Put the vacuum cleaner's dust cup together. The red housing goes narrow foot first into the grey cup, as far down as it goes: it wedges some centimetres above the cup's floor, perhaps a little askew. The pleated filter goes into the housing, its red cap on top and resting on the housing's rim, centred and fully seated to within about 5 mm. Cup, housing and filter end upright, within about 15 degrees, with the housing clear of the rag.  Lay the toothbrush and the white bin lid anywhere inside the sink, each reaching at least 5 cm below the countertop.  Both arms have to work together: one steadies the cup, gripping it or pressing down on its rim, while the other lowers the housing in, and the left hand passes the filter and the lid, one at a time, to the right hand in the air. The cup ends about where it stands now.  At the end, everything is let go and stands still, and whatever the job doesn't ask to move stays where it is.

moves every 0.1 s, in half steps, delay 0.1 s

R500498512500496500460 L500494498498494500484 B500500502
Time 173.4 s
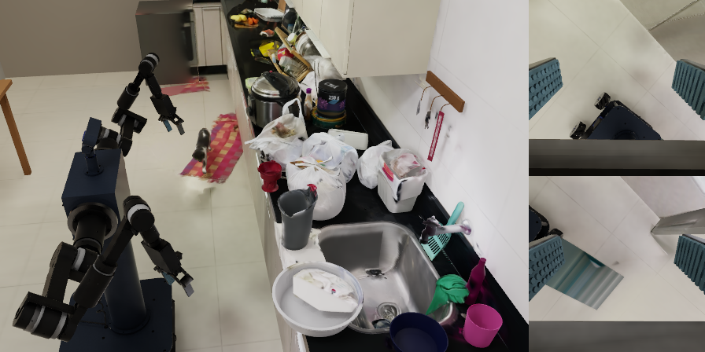C535 R437788506527596503574481435086 L395786750528596506574482435086 E500526

R500496522498494502460 L503488494496490499484
R498490548497486504470 L506476489492480497490
R496486570497478506490 L509464483487468496500
R492482598495472505506 L512450476481456495500
R488480618495468505505 L515440470479448494500
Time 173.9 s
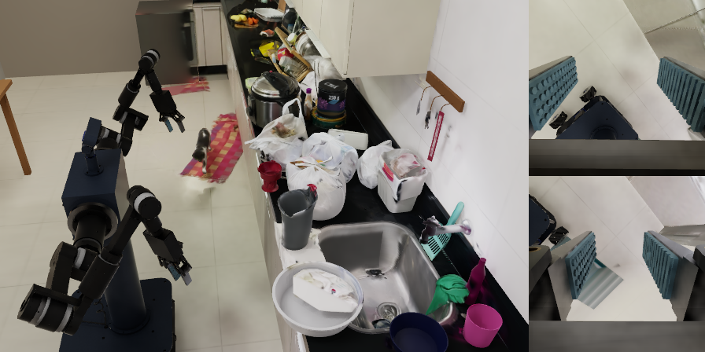C535 R435785521524597505583482447043 L397778747530595502588473461068 E500526

R487480628495466507500 L516434466476444496500
R486478631495466507500 L516430464474440496500
R486478633495464505500 L516430464475440494500
R486480633495464503500 L516428464475440494500
R484482633495466503500 L514428464472438495500
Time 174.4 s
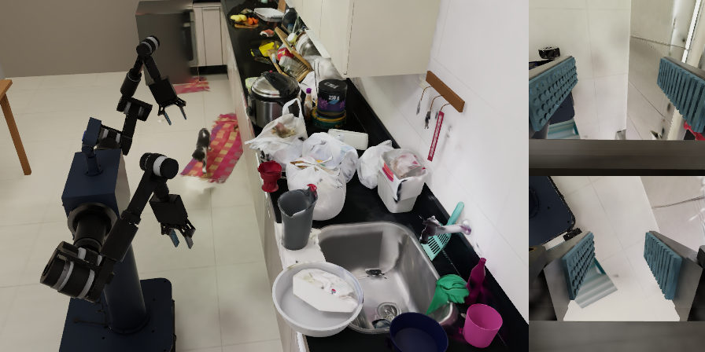C535 R432778556517598508596485476043 L401760738534594496591468525068 E500526

R482482633495468503500 L515430462472438495500
R482484633495468503500 L517430462474440496500
R479486634495466503500 L514430464474440496500
R479486634498466502500 L512430464474440496500
R479488634498468502500 L512430464476440496500
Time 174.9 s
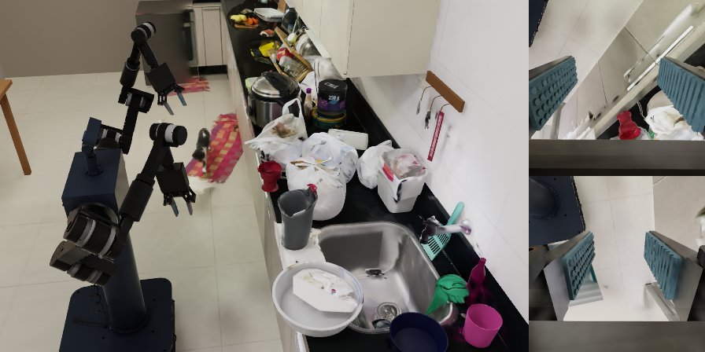C535 R427773591512599510599487506043 L405741728541591493556481580068 E500526

R478488632500470500500 L510432465478440496500
R476490628502470500500 L507436469478444498500
R480492606500476500500 L504448474482454499500
R483496586500480498500 L504460478486464498500
R488500557502486500500 L503474484492476499500
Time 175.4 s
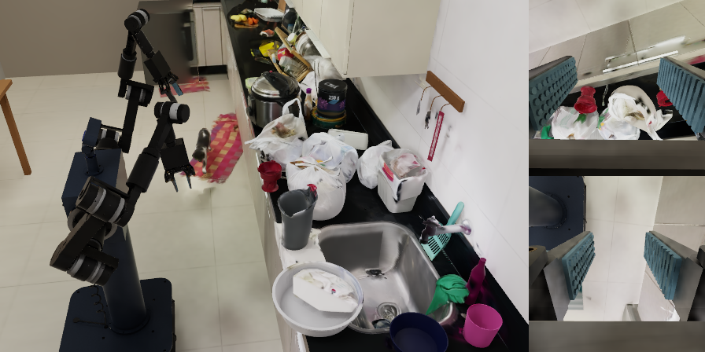C535 R422769621510599514595486530043 L407725721545589496511499599068 E500526

R492502535500492500500 L500486490496486499500
R497502518 L499494496498494500500
R497506506
R500504502
hold
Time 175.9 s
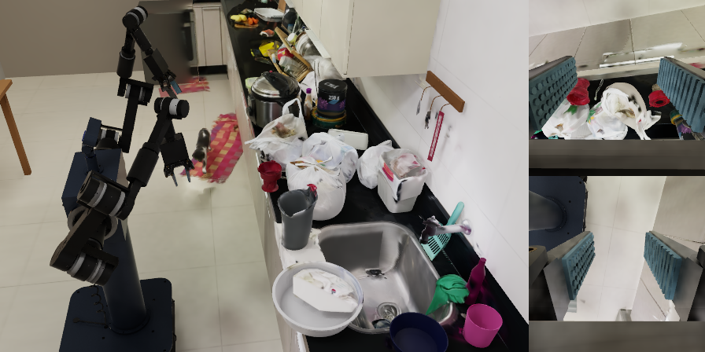C535 R421769626509598515593486533043 L407723720545589497505502600068 E500526

hold
R500504502
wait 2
B505502500
B509504499
B514505499
B517507499
B518507499
B518507500
B517507500
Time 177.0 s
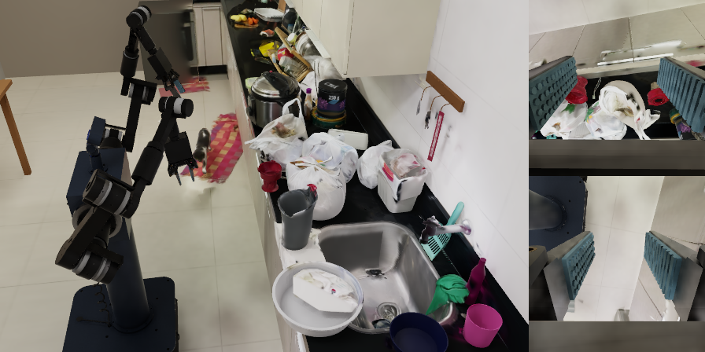C535 R426769628509598515593486533043 L412723722545589497505502600068 E500526

B517507499
B517507499
B517508499
B518508499
B518508500
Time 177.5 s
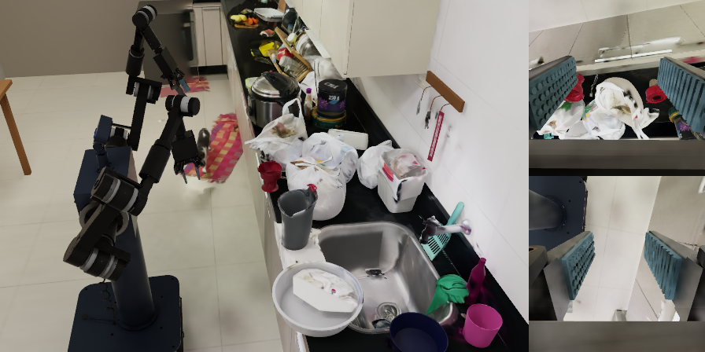C535 R431769631509598515593486533043 L417723725545589497505502600068 E500526

B518507500
B518507499
B517507499
B517507499
B517508499
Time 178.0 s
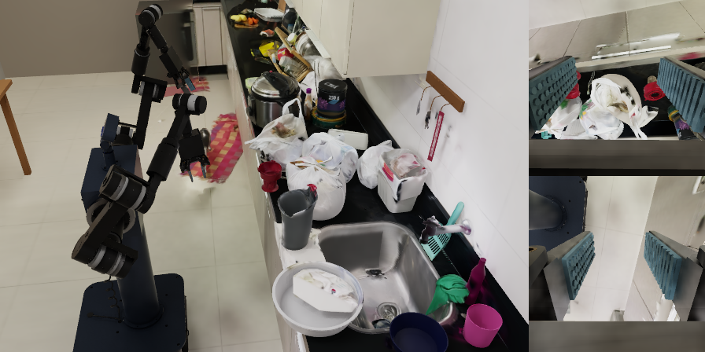C535 R436769634509598515593486533043 L422723728545589496505502600068 E500526

B517508499
B518508499
B518507499
B518507499
B517507499
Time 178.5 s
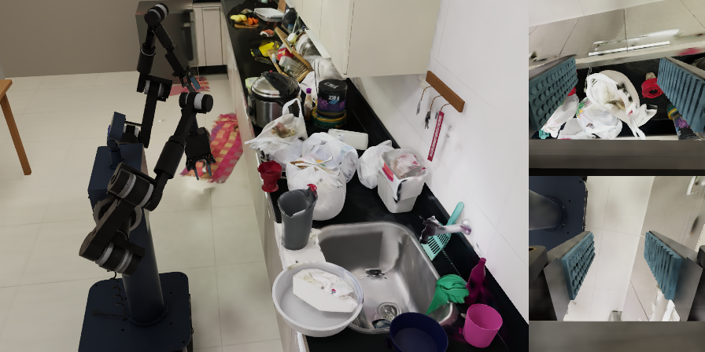C535 R441769637509598515593486533043 L428723731545589496505501600068 E500526

B517507499
B517508499
B518508499
B518508499
B518507499
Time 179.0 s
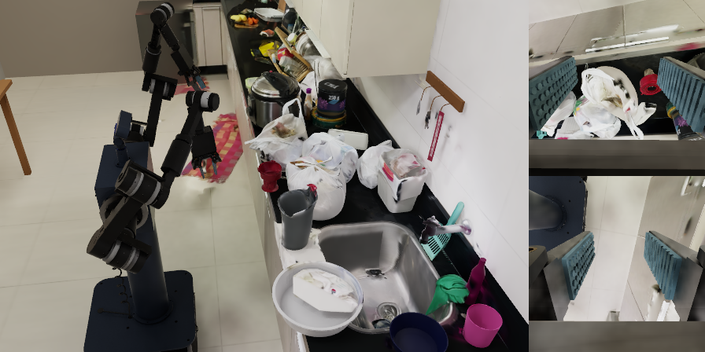C535 R447769640509598515594486533043 L433723734545589496505501600068 E500526

B517507499
B517507500
B517507499
B517507499
B518508499
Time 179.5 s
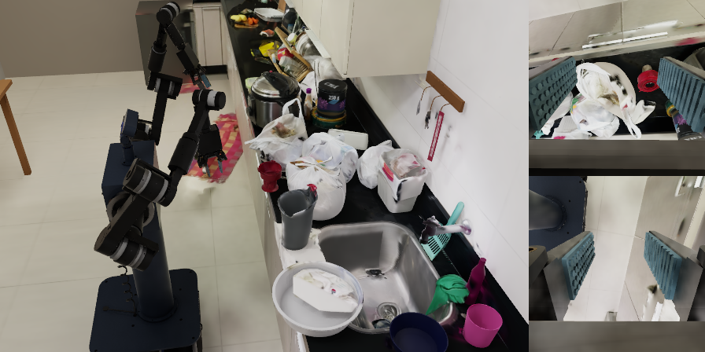C535 R452769643509598515594486532043 L439723736545589496505501600068 E500526

B518508499
B518508499
B518507499
B517507499
B517507499
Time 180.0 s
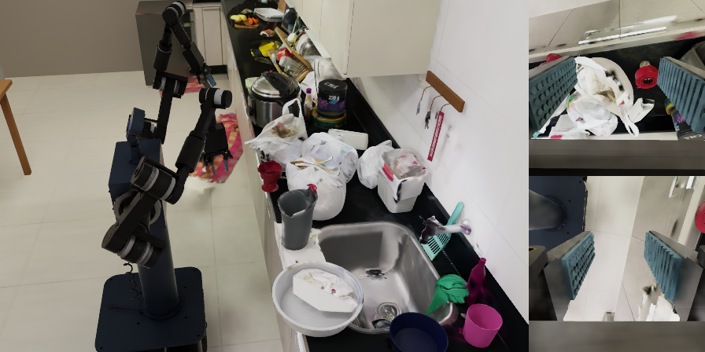C535 R457769646509598515594486532043 L444723739545589496506501600068 E500526

B517507499
B517508500
B518508499
B518508499
B518507499
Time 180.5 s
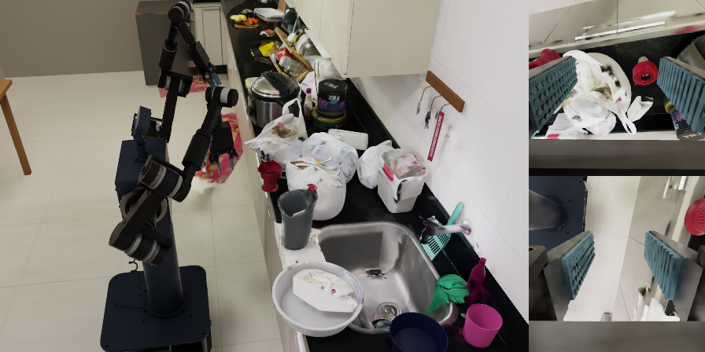C535 R463769649509598515594486532043 L450723742545589496506501600068 E500526

B517507499
B517507499
B517507499
B517507499
B518508499
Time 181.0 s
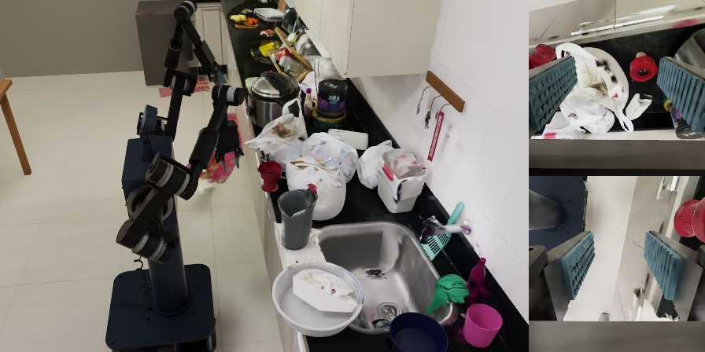C535 R468769651509598515594486532043 L455723745545589496506501600068 E500526

B518508499
B518508499
B518507499
B517507499
B517507499
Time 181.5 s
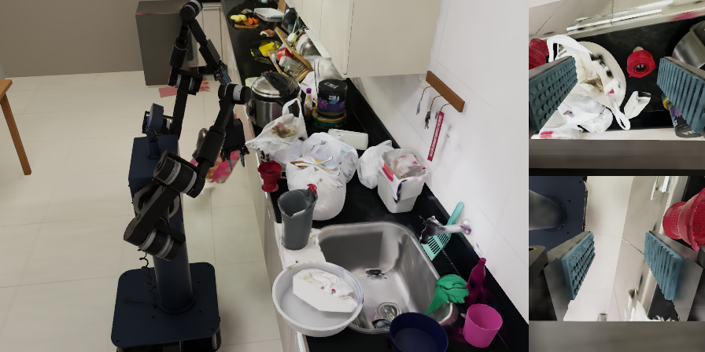C535 R473769654509598515594486532043 L461723748545589496506501600068 E500526

B517507499
B517508500
B517508499
B518508499
B518507499
